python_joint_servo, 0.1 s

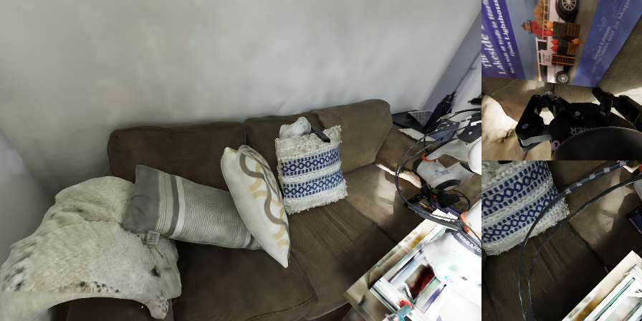R joints -70 82 2 -75 38 160 -98, 246 -613 162, 26 -4 -96, 13 99 -1, 88. Camera 56 706 986, 71 -43 -56, -50 -87 4
arm.servo_j([-1.223, 1.424, 0.033, -1.306, 0.658, 2.799, -1.711])
arm.gripper.move(0.088)

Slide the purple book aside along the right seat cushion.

arm.servo_j([-1.230, 1.442, 0.004, -1.263, 0.629, 2.749, -1.710])
